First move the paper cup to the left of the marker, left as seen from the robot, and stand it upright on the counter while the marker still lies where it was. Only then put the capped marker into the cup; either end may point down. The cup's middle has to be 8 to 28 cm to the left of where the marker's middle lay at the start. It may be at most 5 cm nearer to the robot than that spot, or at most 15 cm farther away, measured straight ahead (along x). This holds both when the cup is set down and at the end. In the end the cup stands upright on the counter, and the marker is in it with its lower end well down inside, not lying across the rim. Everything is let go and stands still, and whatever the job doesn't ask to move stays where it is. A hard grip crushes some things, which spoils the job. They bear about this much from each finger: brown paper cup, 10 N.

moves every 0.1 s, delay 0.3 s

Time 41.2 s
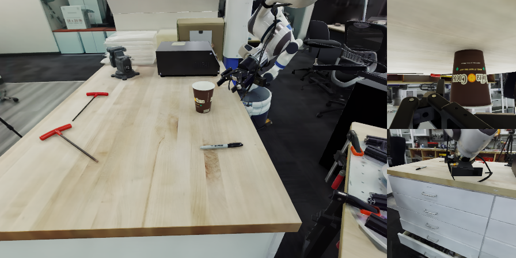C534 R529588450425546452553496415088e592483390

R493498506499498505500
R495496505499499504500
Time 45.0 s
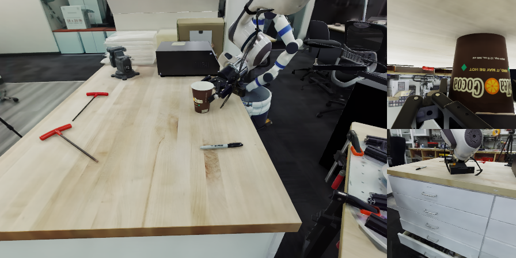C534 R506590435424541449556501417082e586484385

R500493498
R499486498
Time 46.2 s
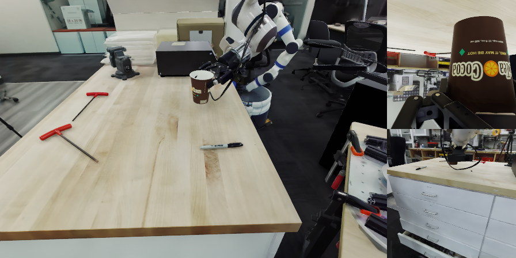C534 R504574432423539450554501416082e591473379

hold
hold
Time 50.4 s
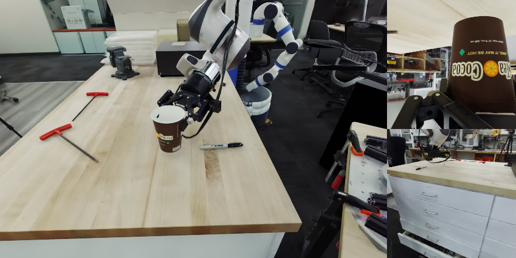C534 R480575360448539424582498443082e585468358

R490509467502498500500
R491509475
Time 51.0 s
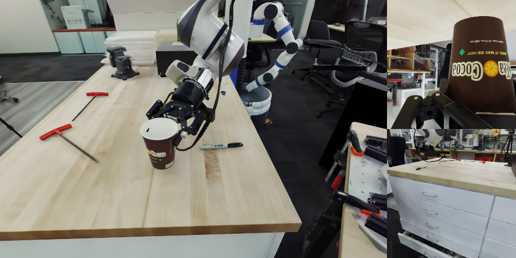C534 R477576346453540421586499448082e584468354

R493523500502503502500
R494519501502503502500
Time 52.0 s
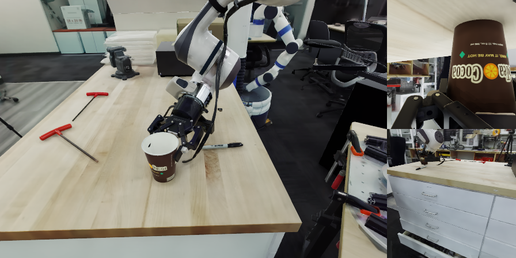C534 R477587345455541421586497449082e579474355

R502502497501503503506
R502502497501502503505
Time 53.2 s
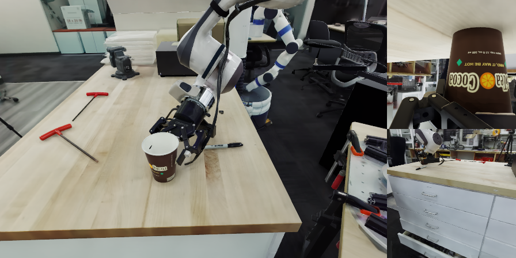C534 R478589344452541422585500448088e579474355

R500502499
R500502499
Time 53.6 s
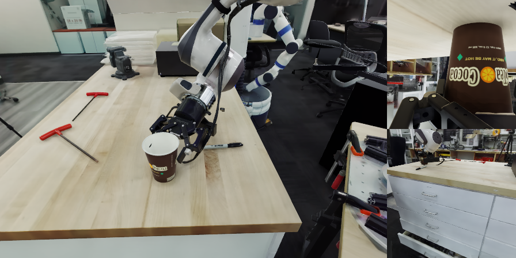C534 R478588344452541422585500447088e580473355

hold
hold
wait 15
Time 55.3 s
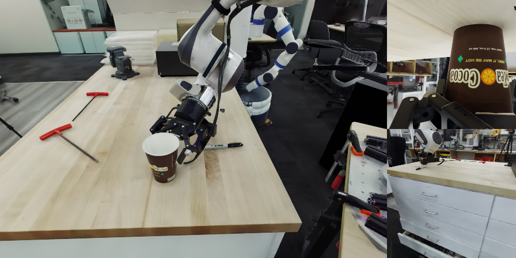C534 R478588344452541422585500447088e580473355

hold
hold
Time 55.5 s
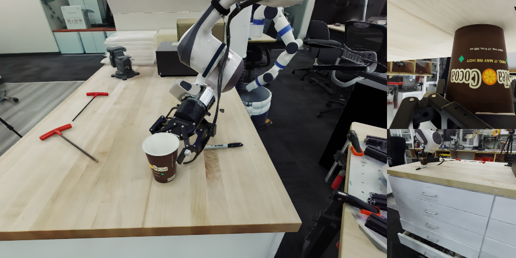C534 R478588344452541422585500447088e580473355

R503500502
R504500504
R509500512
R514500520
R521497532
R527493539
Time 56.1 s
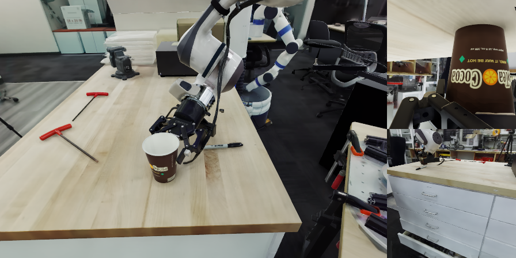C534 R478588344452541423585500447088e580473355

R527491533
R524490524502503494500
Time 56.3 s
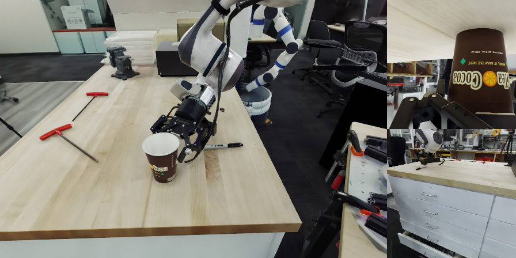C534 R479589347452542423585500447088e580473356

R521490515506506488500
R519489508509509483500
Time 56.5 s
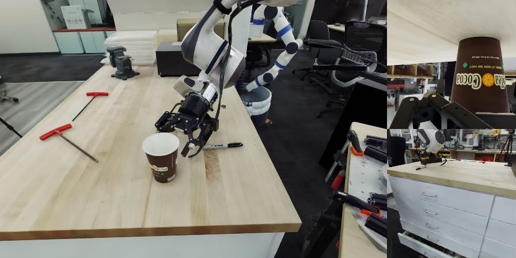C534 R480589351452543424585500447088e580473357

R519486506512510480500
R521486505513511479500
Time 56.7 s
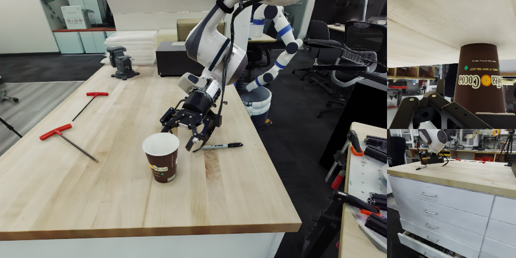C534 R483589358452545425584498445088e581473359

R524487507513512479500
R526490508513513479462
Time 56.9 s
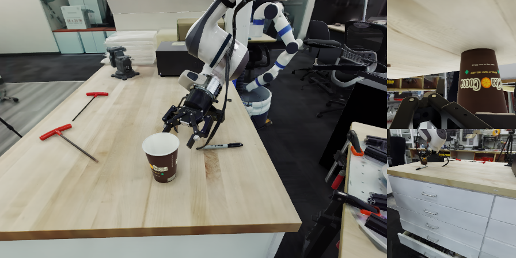C534 R484590361453553429581494441088e583470357

R528493509512513479462
R529495509512513478466
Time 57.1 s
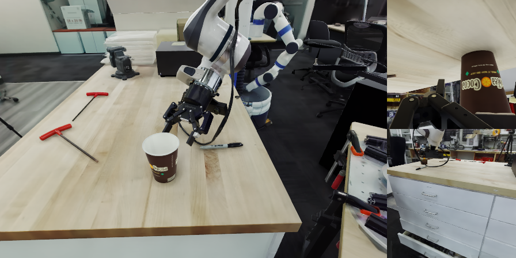C534 R485589362455563436577490437088e585466354

R529496509512513478477
R528498508512513478487
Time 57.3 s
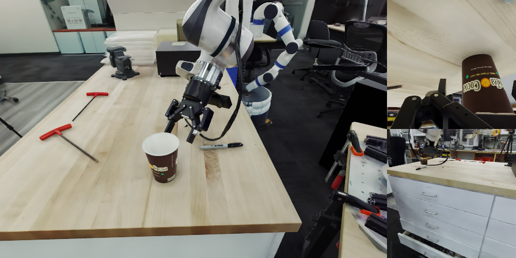C534 R487588363459572444571487431079e588463350

R528499508512513479500
R528500507512513479500
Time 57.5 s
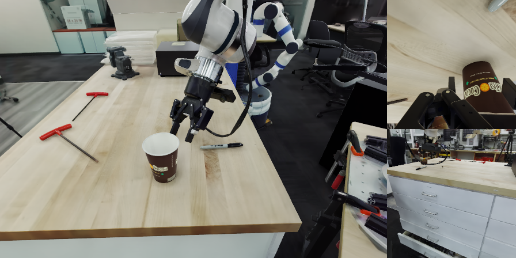C534 R489588365464580451565484426058e589461347

R529501507513513479500
R529502507513513479500
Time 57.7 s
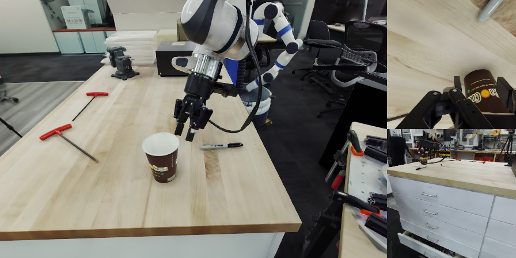C534 R491588367471586459559482421050e591460345

R528502507513513479500
R527503507512514479500
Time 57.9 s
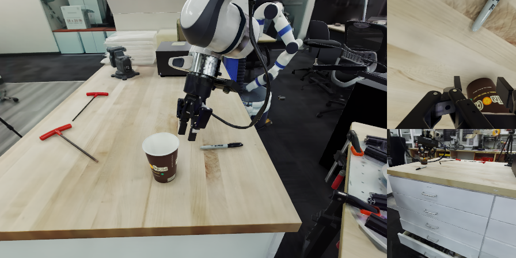C534 R494589368478592467552482416050e591459342

R527504507512514478500
R527506508512513477500
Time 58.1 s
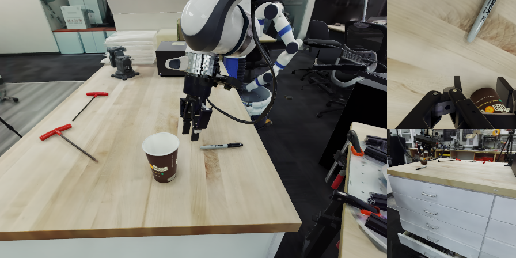C534 R497589369487596475545483412050e591459340

R524506510512513476500
R521507511512513477500
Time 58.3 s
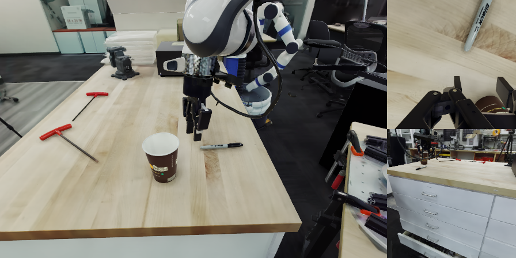C534 R498589369492598480539485409050e591459338

R519506512511511479500
R517506511510510482500
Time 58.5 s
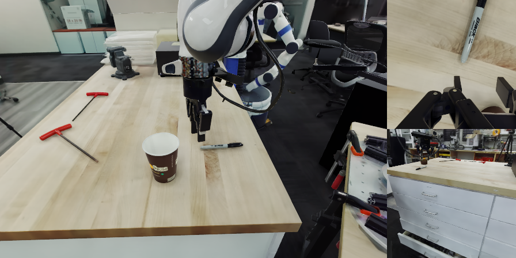C534 R503590370504599488530487405050e590460335

R516505511509509483500
R516503510509509483500
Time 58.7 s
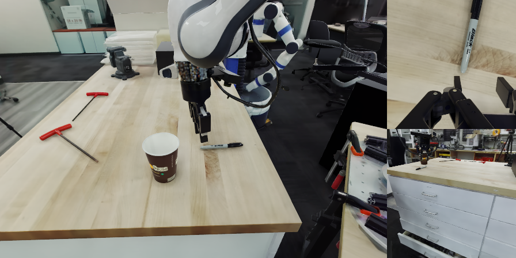C534 R505591370514599493523490403050e588462333

R516502509509508483500
R514501508508507486500
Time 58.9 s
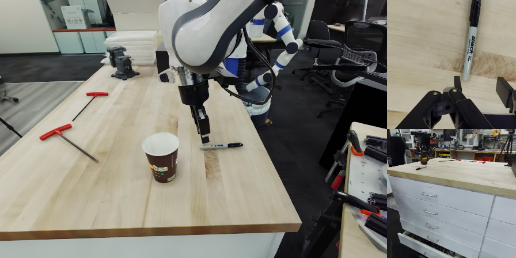C534 R507592371521598497518493402050e586465331

R511500507505505490500
R509499506503503493500
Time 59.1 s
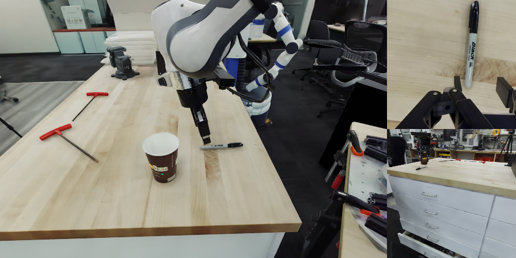C534 R508592372528596500514496401050e584467330

R509497505501502495500
R509495504501502496500
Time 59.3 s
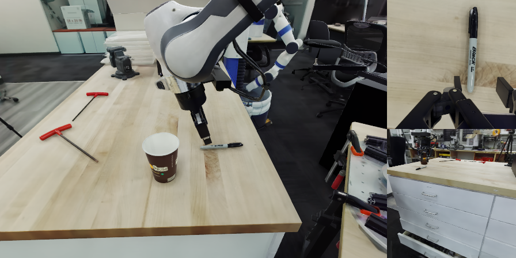C534 R509593373533594502511499401050e582469329

R510495503500502496500
R508496502500501497500
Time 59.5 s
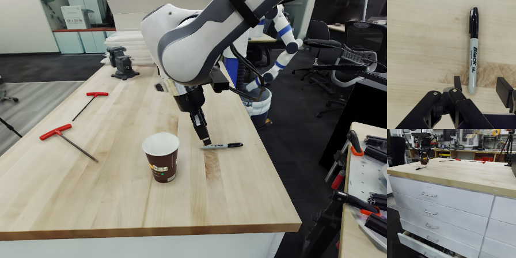C534 R509594373534594503510500401050e581470328

R505498501
R503499500
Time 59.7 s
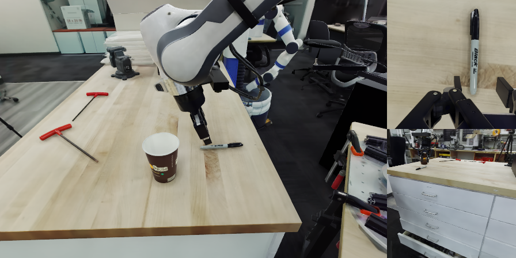C534 R510593374536593503509500400050e581471328

hold
hold
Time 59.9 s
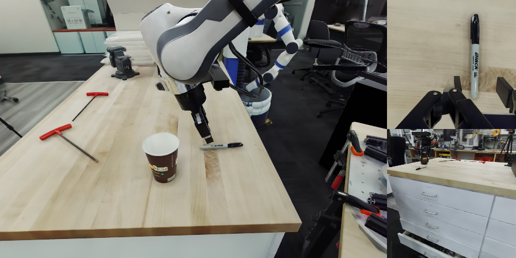C534 R511593374537593503509500400050e581471329

hold
hold
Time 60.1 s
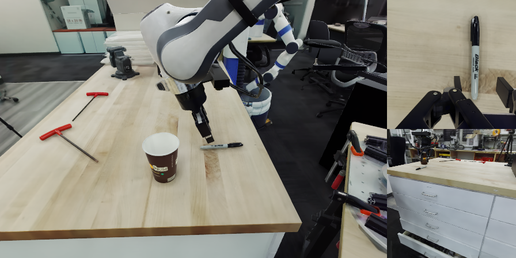C534 R511592374538593503509500400050e581471329

hold
R503508499
R506516498
R506524498
R504531498
R500530498
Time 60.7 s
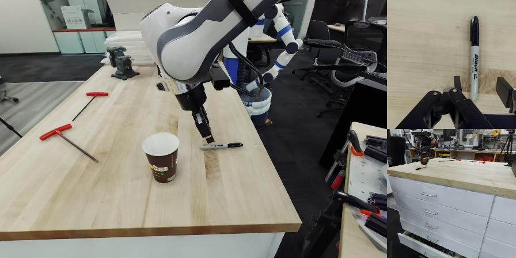C534 R511593374538592503509500400050e581471328

R498527498
R497521497498500503500
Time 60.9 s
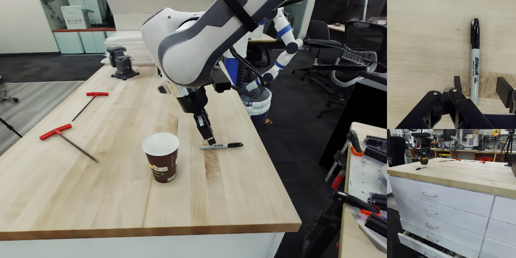C534 R513595374539592504509500400050e580472328

R496515497498501503500
R495510497497501503460
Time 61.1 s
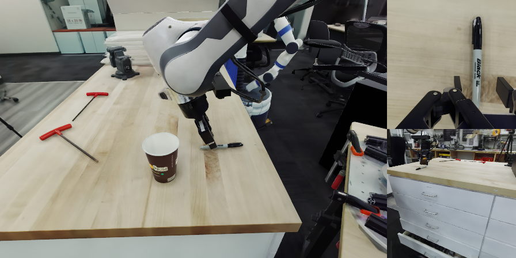C534 R513599374540592505510501400050e579473328

R495508497497502504460
R495507497497502504460
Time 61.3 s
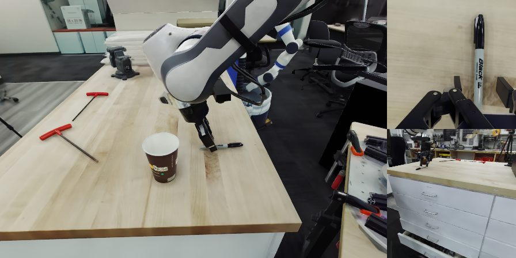C534 R514601374540591506510502401050e578474327

R495507497497502504464
R495507496497502503474
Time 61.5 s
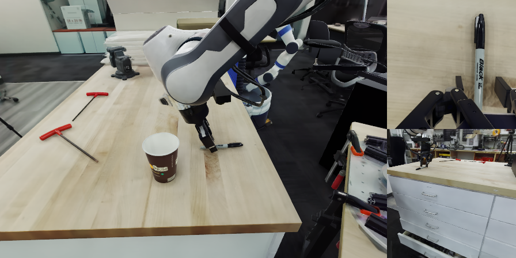C534 R514601374540591506511502401041e578475327

R497506497497501503485
R498505497498500502490
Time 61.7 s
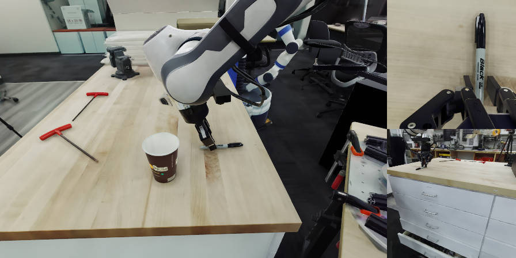C534 R514602374540591506510502401021e578475327

R498505497498500502490
R498505497498500502490
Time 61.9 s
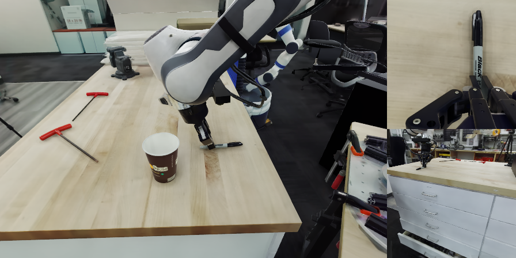C534 R513602374539592505509502400010e578475328

R498505497
R498505497
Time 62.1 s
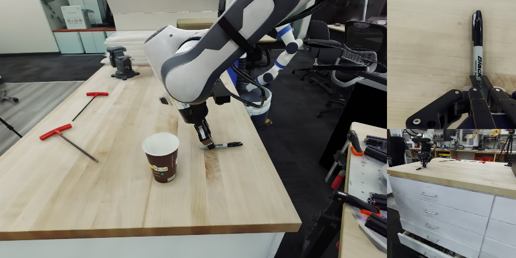C534 R513602374539592505509501400010e578475328

R498505497
R498505497
